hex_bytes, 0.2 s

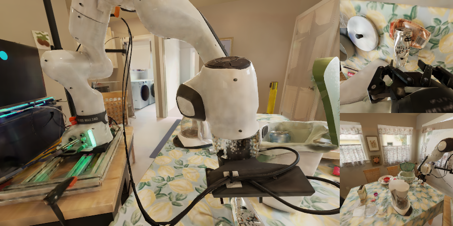R 165 316 277, 21 97 11, -97 19 17, 85. Camera 407, -1 27 96, 100 4 0

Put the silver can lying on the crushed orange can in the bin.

8057FB7FF80780880207E
